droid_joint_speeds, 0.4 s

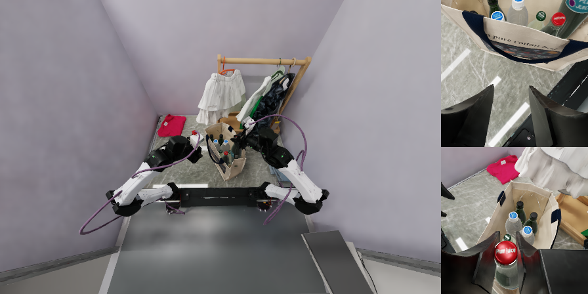R joints 42 57 76 -32 -5 -1, 222 -79 389, 65 73 -21, 74 -67 -1, 25. L joints -47 55 74 -54 0 0, 178 119 306, 57 -59 -57, -72 -69 0, 50. Camera -171 11 957, 51 -2 -86, -1 -100 2

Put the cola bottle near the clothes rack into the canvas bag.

[0.00, -0.26, -0.44, 0.17, 0.00, 0.00, 1.00, 0.00, 0.00, 0.00, 0.00, 0.00, 0.00, 0.40]
